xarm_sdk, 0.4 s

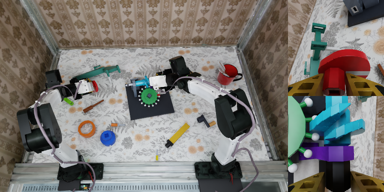R 415 -55 121, 46 56 -69, 77 14 63, 27. L 387 283 126, 56 -63 -53, -80 -24 -55, 22. Camera -161 0 965, 50 2 -87, 0 -100 -2
right.set_servo_cartesian([415.3, -54.6, 121.4, 137.8, -21.0, 118.8])
right.set_gripper_position(246)
left.set_servo_cartesian([387.4, 283.3, 125.9, -133.7, -39.9, -106.8])
left.set_gripper_position(200)

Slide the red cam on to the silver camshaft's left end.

right.set_servo_cartesian([415.4, -54.8, 121.4, 137.8, -21.0, 118.7])
right.set_gripper_position(231)
left.set_servo_cartesian([387.8, 216.3, 138.5, -108.0, -44.9, -140.2])
left.set_gripper_position(0)
